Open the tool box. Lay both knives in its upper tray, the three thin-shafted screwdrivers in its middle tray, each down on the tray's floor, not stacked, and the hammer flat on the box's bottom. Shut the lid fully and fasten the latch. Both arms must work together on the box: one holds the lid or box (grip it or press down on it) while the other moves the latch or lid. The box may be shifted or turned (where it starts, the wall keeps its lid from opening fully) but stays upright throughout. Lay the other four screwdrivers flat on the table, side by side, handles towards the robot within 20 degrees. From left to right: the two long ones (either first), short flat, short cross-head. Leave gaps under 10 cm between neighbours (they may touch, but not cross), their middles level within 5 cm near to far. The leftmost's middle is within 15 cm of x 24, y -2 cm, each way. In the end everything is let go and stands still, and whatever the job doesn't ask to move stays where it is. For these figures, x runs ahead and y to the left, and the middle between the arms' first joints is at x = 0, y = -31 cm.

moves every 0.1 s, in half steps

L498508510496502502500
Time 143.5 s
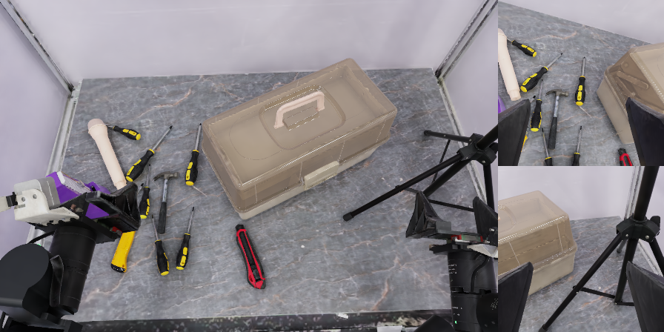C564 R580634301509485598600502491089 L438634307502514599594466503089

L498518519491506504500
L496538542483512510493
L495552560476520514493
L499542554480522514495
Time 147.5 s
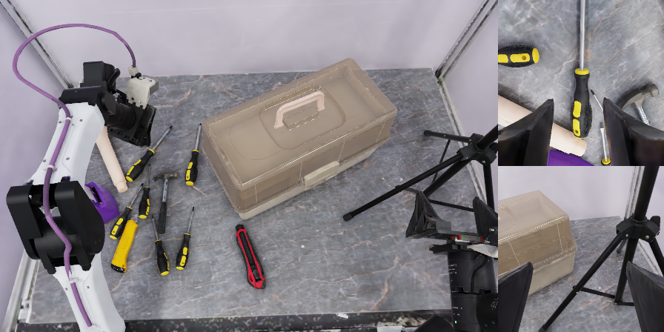C564 R580634301509485598600502491089 L430689365523589539590496456044

hold
hold
hold
hold
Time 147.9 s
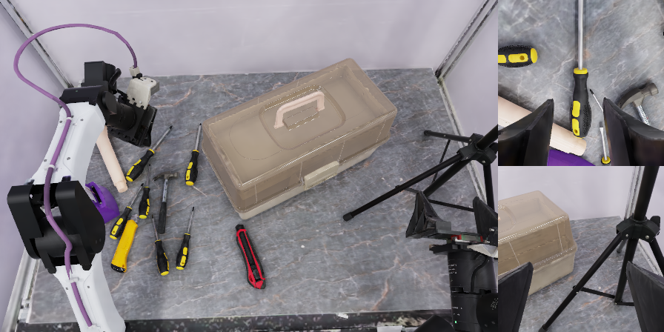C564 R580634301509485598600502491089 L431690365523589538589496455044

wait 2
L499510498
L498520496
L497546490502502499500
L497568484
L496556487
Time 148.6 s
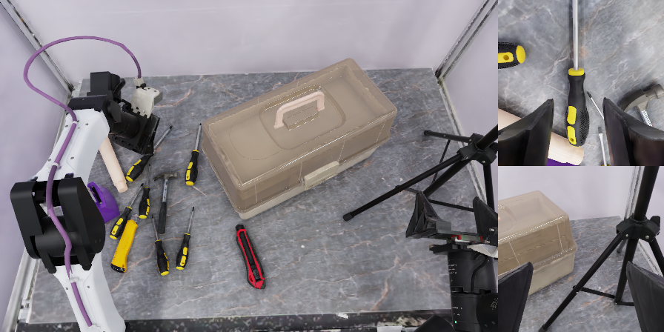C564 R580634301509485598600502491089 L431698362524591534589494455044

L498538501506502499500
L499520516513502500500
L500526513511502499500
L500526504506502499500
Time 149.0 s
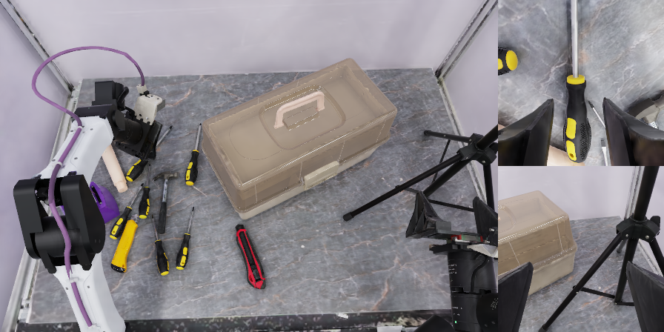C564 R580634301509485598600502491089 L431703363523590537589496454044

L500522504
L503524505
L503530501
L502534499
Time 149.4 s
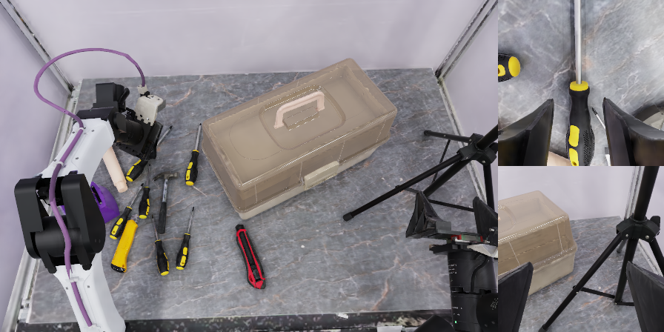C564 R580634301509485598600502491089 L431704364523589539589497454044

L502534499
L504534498
L503530496
L502526495
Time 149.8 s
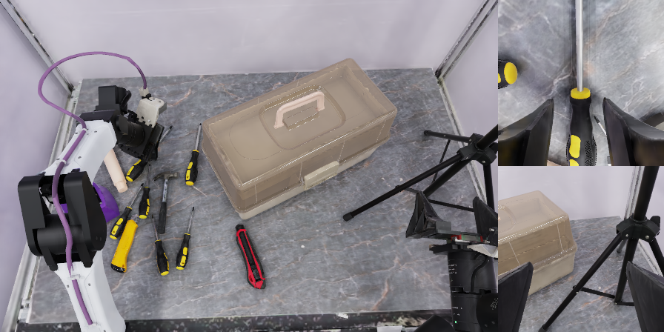C564 R580634301509485598600502491089 L430707364523589539589497454044

L502524495
L504520494
L504518494
L503518492499500498495
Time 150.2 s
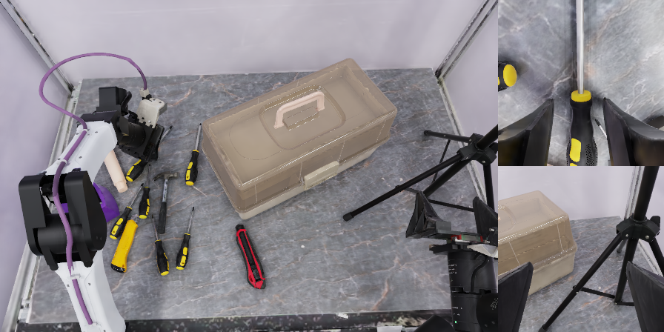C564 R580634301509485598600502491089 L430708365523589539589497454044

L503516492499500498495
L503516492
L504512494
L502510495
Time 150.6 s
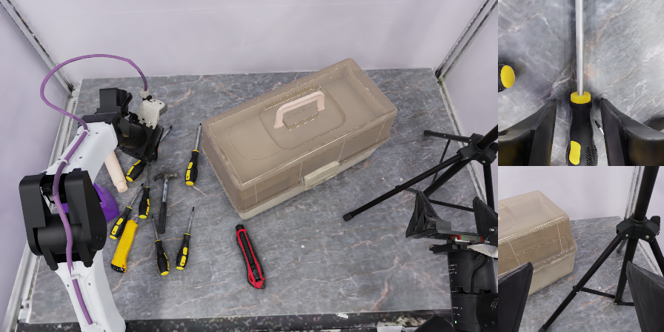C564 R580634301509485598600502491089 L431709365523589539588497453040

L501510493
L503510492496500497494
L503510492496500497494
L501510493496498500495
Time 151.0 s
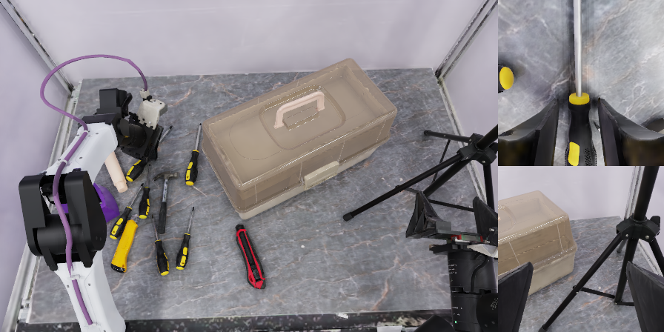C564 R580634301509485598600502491089 L431709365524588540588497453034

L498510492
L498510492
L498510492
L498510492496498500466
L499510494496498500466
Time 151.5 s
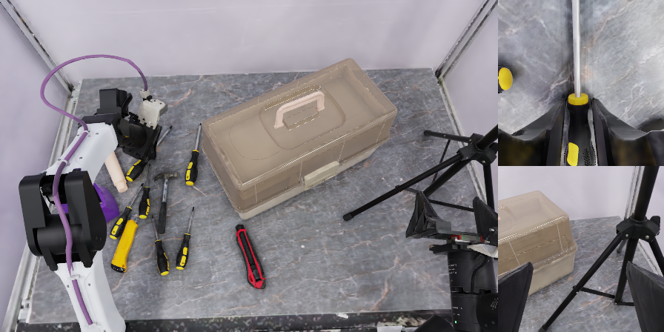C564 R580634301509485598600502491089 L431709365525588540588497453022

L498508492496498500477
L498508492496498500482
L498508492496498500481
L498508492496498500481
L498508492
L498508492
L498506492
L498506492
L498508492
L498508492
L498506492
L498506492
L499498494
L499490494
L500466496
L503442496
L498416486
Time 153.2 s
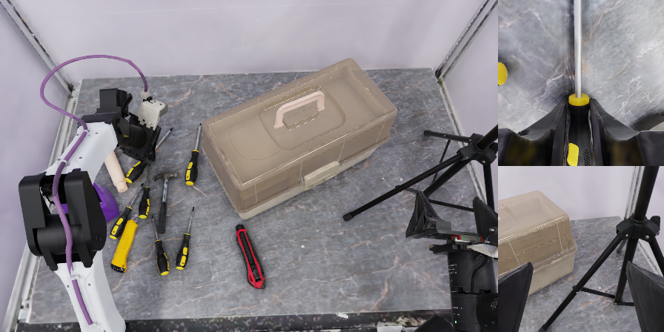C564 R580634301509485598600502491089 L431708363525590537588495453020

L491392486
L488378466507494501490
L486360447512490501490
L490358432517488503490
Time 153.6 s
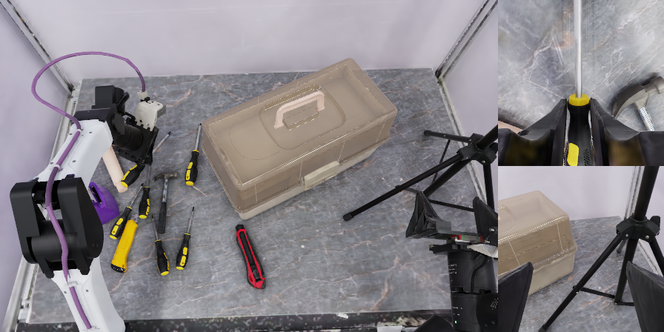C564 R580634301509485598600502491089 L432700356524591533589493454020

L489372421516482501490
L489400421514480502490
L482430420509476500490
L476444423509476500490
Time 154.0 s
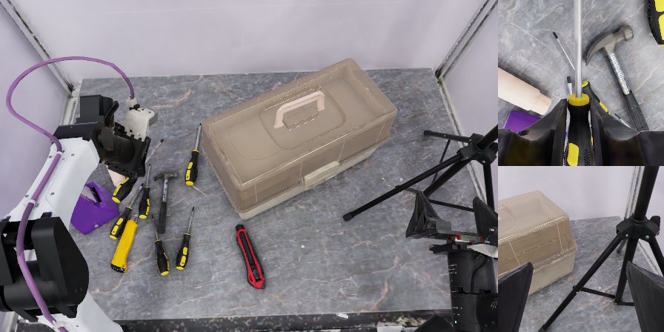C564 R580634301509485598600502491089 L432691341522591535591494459020

L471448425512476501490
L468448429514476502490
L467448431519476502490
L467450431519476502490
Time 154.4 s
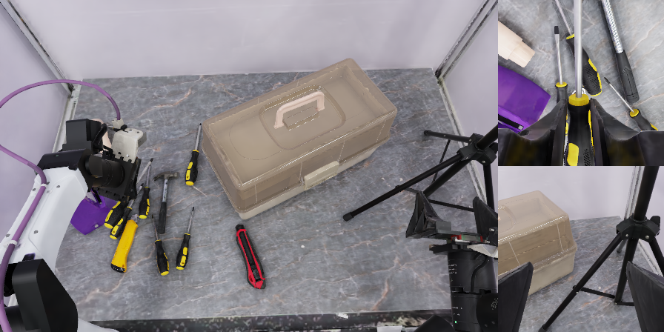C564 R580634301509485598600502491089 L428689326518592536595494468020

L472456460517480503490
L472458460517482503490
L472464456514482502490
L469472431512480501490
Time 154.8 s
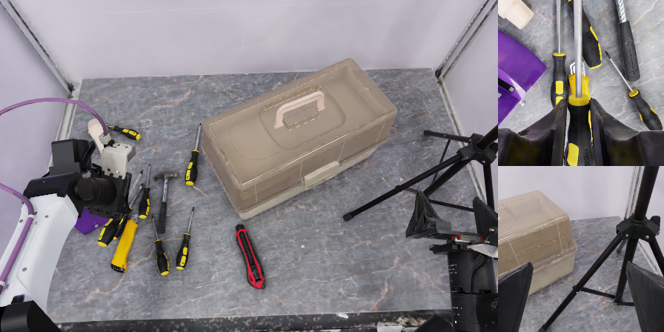C564 R580634301509485598600502491089 L425688317515591539597495475020

L475466452512482503490
L476464449512482503490
L477470442510482502490
L472478423507480501490
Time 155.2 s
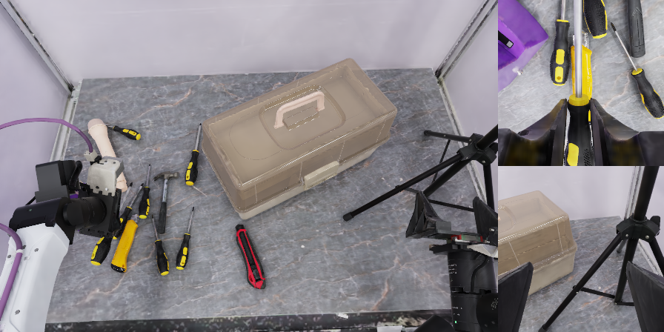C564 R580634301509485598600502491089 L422687307511590542598496482020

L479474441507484501490
L480478443509486500490
L475490439507486501490
L471500425504484500490
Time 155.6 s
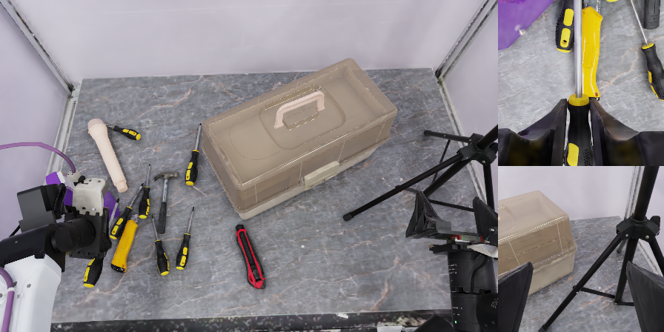C564 R580634301509485598600502491089 L418687296506590543600497492020

L470510428507486501490
L471520439509490500490
L470532446509490500490
L470542461509494500490
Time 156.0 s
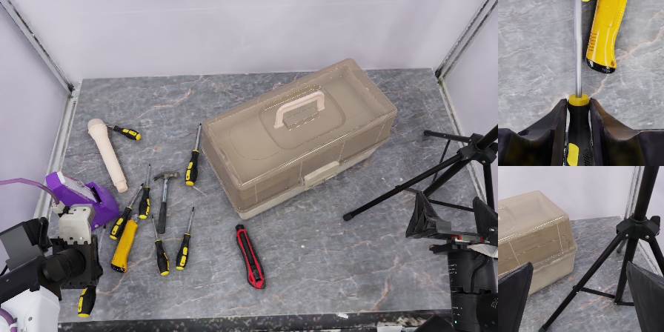C564 R580634301509485598600502491089 L413694283503591542600496503020

L473540480512498503490
L475534499515502504490
L479526517516504506490
L482516531517504507490
